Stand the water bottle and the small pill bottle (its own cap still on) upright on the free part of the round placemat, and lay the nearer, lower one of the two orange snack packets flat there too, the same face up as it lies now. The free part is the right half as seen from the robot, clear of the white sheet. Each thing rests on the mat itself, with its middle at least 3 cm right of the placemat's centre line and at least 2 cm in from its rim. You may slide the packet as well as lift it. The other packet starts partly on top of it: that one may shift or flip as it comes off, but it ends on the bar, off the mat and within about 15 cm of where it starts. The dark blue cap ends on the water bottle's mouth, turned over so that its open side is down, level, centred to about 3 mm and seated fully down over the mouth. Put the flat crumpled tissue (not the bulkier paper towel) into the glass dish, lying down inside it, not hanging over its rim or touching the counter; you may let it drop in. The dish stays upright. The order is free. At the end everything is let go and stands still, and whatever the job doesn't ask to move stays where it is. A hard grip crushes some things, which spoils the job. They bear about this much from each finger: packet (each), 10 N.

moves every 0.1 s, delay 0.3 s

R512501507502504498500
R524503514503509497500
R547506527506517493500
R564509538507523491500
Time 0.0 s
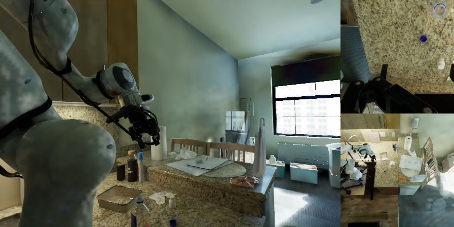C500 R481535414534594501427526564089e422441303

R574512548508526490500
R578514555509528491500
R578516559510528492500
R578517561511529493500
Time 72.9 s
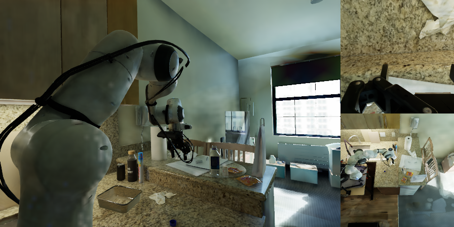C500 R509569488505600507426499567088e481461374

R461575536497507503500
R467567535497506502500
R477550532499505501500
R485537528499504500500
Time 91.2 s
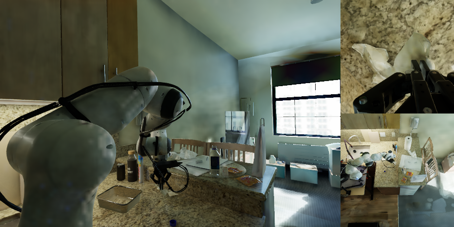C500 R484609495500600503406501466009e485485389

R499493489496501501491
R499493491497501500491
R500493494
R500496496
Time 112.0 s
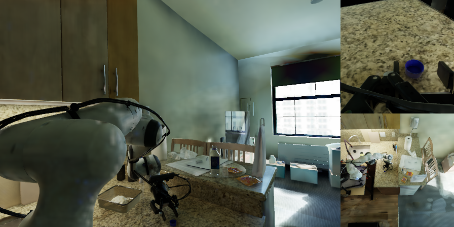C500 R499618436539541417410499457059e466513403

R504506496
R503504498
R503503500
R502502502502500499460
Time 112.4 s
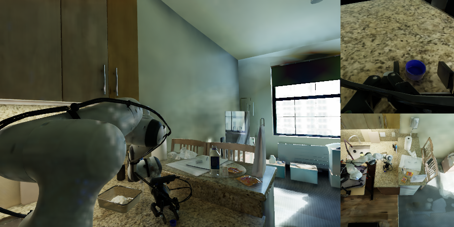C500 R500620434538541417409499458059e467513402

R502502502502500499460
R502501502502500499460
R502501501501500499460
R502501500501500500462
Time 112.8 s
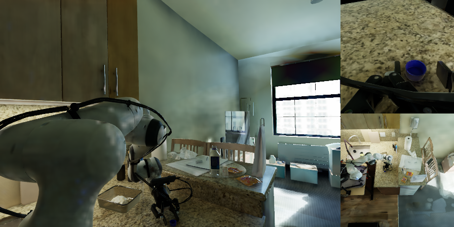C500 R500620434538541417409499458052e468512402

R501501500500500500470
R500501500500500500471
R499501500500500500471
hold
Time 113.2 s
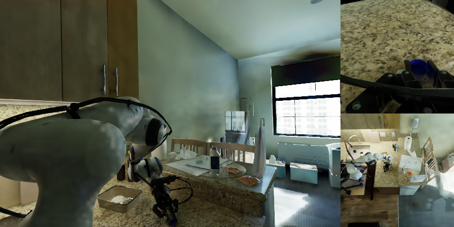C500 R501621434538542418409500458029e468512402

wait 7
R499490500510500505490
R499478500520500509490
R500478500534500516490
R500479496543500521490
R500481484547500523490
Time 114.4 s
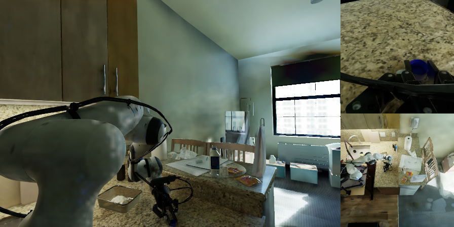C500 R501620435538545420410501457029e470508401

R494488459543499524490
R481504434539497525490
R466522419536494526490
R458529422536492527490
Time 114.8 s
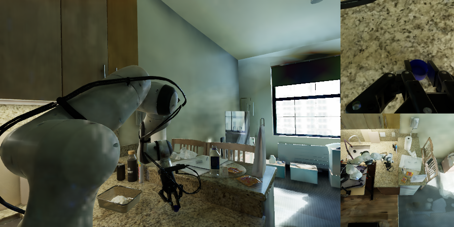C500 R507613454526586457409507460029e482481388

R463522442540493526490
R482506471540496521490
R499498490537498517490
R504503501526498511490
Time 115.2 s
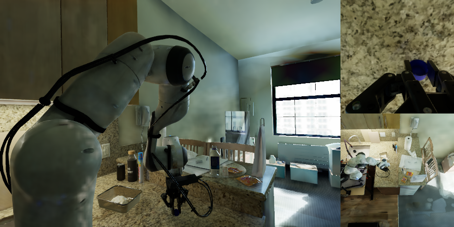C500 R503616441501600500409501460029e495464367

R504511507516498507490
R503517511509498503490
R502519512505497500490
R506515512503497499490
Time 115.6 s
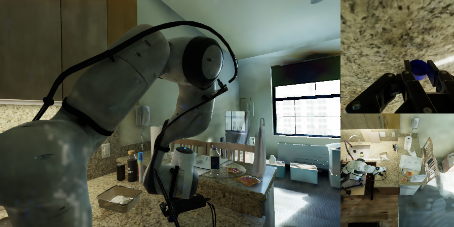C500 R500616433484593533409499459029e509467352

R511513509501498497490
R513511507501498497490
R514510505501498497490
R514509504500498497490
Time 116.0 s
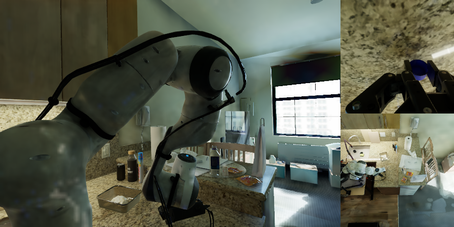C500 R497619434480590538409497459029e513472351

R514510504500498497490
R511509504
R506507503
R502504502
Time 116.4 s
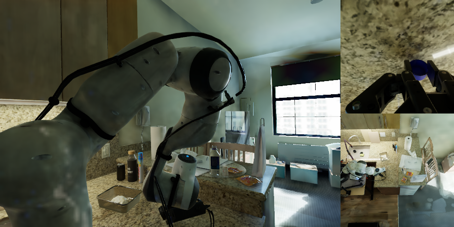C500 R498619435481590538409498458029e513473352

R501503500
R500503498
R500503497
R500503497
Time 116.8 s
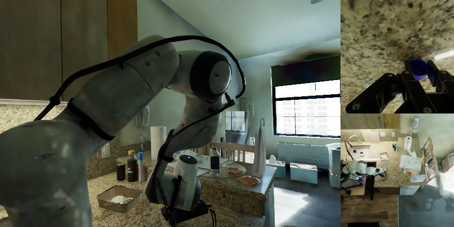C500 R500621436482591539410501457029e513474353

R500503497499500501529
R500503497499500501529
R500503497499501501529
R500502498499501501522
R500499499499500500513
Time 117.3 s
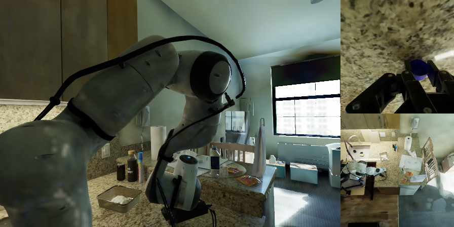C500 R500621436482590539410501457033e513475353

R501497499500500500505
R501496499
R500496499
R500496499
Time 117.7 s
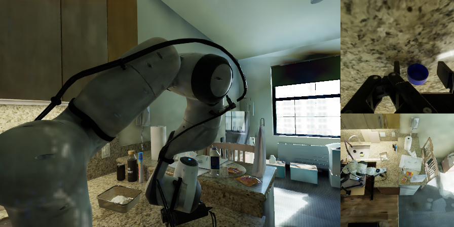C500 R500622436481590538410500457058e514476354

R499496499
R499497499
R499497499
R499498498
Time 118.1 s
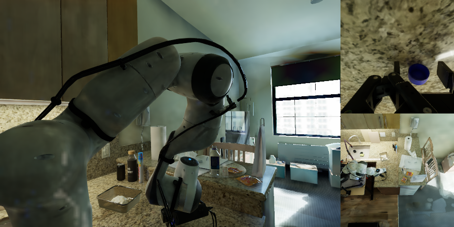C500 R500622436482590539409500457058e514476353

R499498499491500496500
R499498499483500492500
R499495502473500486500
R501491507465501481500
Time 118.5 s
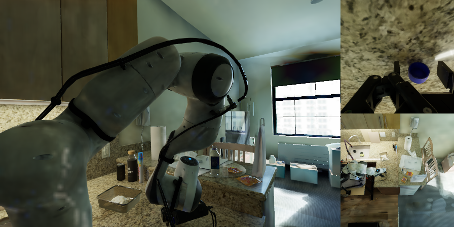C500 R500622436481591538410499457058e513475354

R501489509460502478500
R501489512460503477500
R504492513463503477500
R507498512465503479500
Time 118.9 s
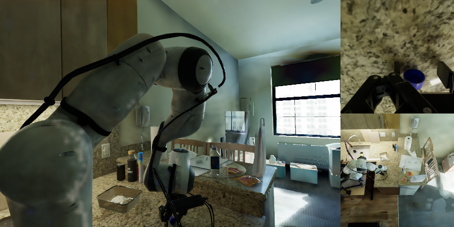C500 R499623434491599510411497455058e501468363

R508506511468504481500
R507513512471504484500
R506521512479504488500
R505526512487504492500
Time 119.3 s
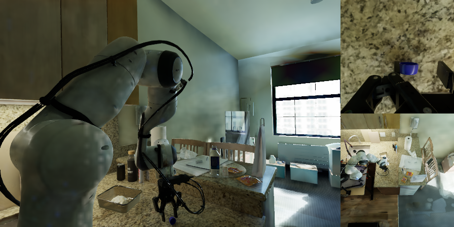C500 R498617435514594470411499454058e484465377

R505524510494504495500
R506519508497504497500
R505513507499503497500
R504509507500503497500
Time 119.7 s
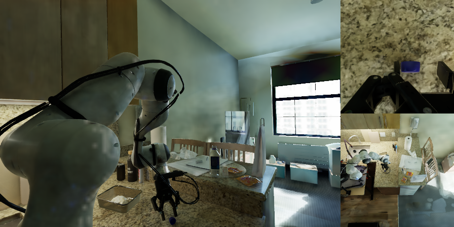C500 R498618436524583450411498455058e479474387

R502508507500502497500
R501508506500502497500
R500508505500502498500
R499507503
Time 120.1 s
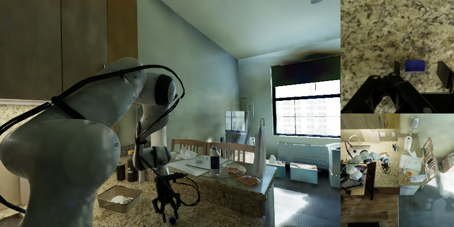C500 R499620437524582448410498456058e479477389

R500504502
hold
hold
R500498500
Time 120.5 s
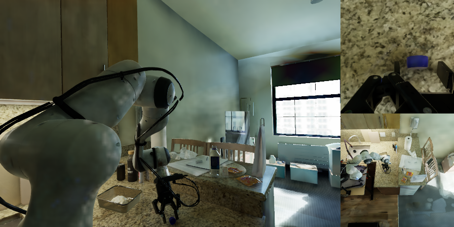C500 R499622438524582448410500457058e478479390

R500498499
R499498499
R499499499
R499499499
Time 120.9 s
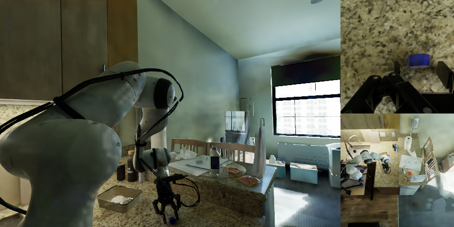C500 R499623438524582448409500458058e478480390

R499499499
R499499499
R499499499
R499499499
R499499499
R499499499
R499499499
R499499499
R499499499
R499499499500500500460
R500498499500500500460
R500498499500500500460
R501499499500500500460
R500500499500500500463
R500501499500500500471
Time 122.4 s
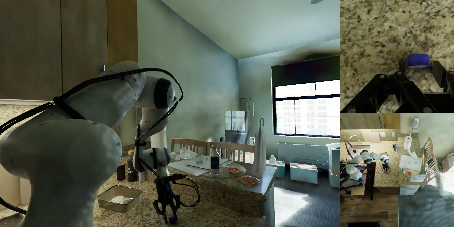C500 R499622438524582448409500458042e478480390

R500501499500500500471
R500501499500500500471
hold
hold
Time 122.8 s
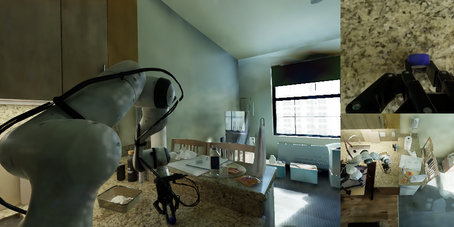C500 R499622438524582448409500458029e478479390

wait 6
R501487501
R501474502501500500490
R508453509507503499490
R515435516511505499490
R523420522517508499490
R528412525522510499490
R530411525524511499490
R530411525525511498490
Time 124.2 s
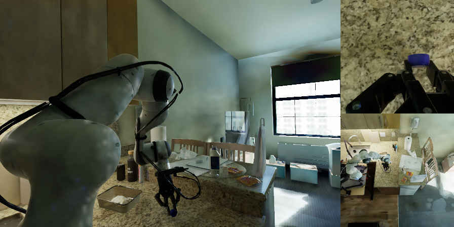C500 R502612442524584452408504461029e477472386

R529414525525510498490
R527416526525510498490
R529418529526510498490
R531420532527511498490
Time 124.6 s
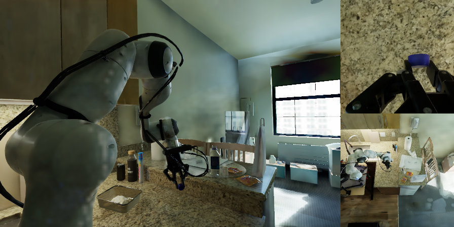C500 R512585451520593470404513475029e476457373

R538426537531513498490
R543432542535515497490
R551445549539518496490
R557456553543521496490
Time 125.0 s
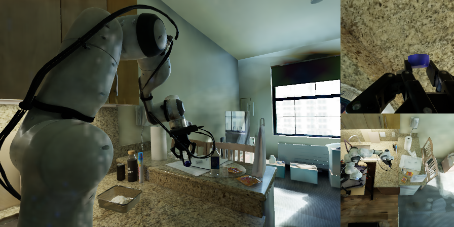C500 R522560460520598493402520493029e473447361

R561472557545522496490
R563484560546523497490
R562494561545522497490
R560500563543520497490
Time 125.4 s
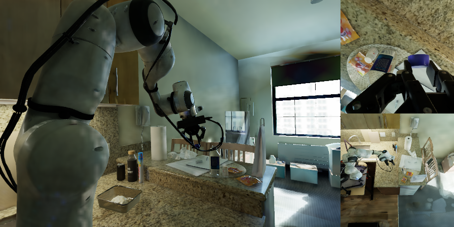C500 R538542475527592529404521520029e473445356

R548505559534515497490
R538506556526510496490
R527506550516505496490
R521506544510502497490
